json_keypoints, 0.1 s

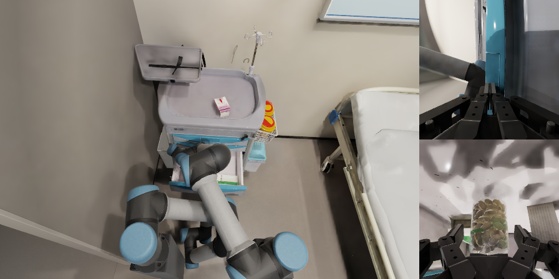R 552 48 -334, -13 -76 -64, 98 -17 1, 71. L 374 29 -304, 82 0 58, 58 -1 -82, 1. Camera -119 31 1008, 57 0 -82, 4 -100 3
{"right": {"points": [567.8, 139.3, -257.2, 507.2, 56.4, -334.3, 597.2, 40.5, -333.8]}, "left": {"points": [276.3, 29.1, -373.3, 380.5, 29.0, -312.9, 368.2, 29.2, -295.4]}}

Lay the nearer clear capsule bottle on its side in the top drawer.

{"right": {"points": [567.8, 139.3, -257.2, 527.7, 52.8, -334.1, 576.7, 44.2, -333.9]}, "left": {"points": [272.2, 20.4, -382.4, 386.0, 20.1, -335.5, 354.6, 20.5, -291.0]}}
